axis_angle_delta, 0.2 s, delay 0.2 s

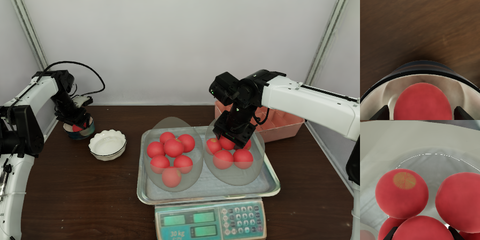R 342 -140 156, 27 6 -96, -55 -81 -20, 52. L 544 416 47, 19 -8 -98, -39 -92 0, 71. Camera -162 14 657, 77 -1 -64, -1 -100 0

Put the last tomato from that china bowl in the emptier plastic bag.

right position: 0.2 -0.1 -0.6; rotation: -0.12 -0.58 0.80 0.7; gripper: 4.9
left position: 0.0 -0.2 -1.1; rotation: 0.04 0.96 -0.27 1.4; gripper: 6.6
